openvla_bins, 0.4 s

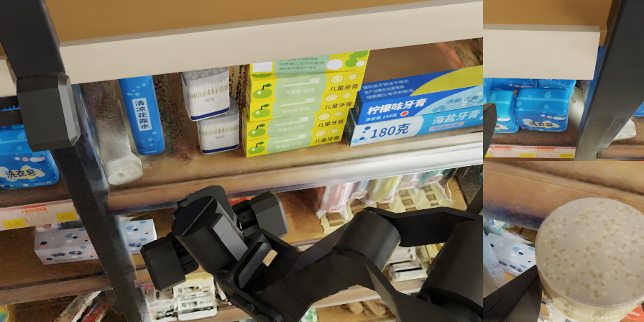R -56 82 829, -34 -29 89, 90 -37 22, 43. L -242 -51 567, -12 -29 95, 99 -14 8, 85. Camera 731, 0 -55 -84

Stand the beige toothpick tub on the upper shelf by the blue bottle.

127 104 95 130 129 130 107 128 128 128 128 128 128 253
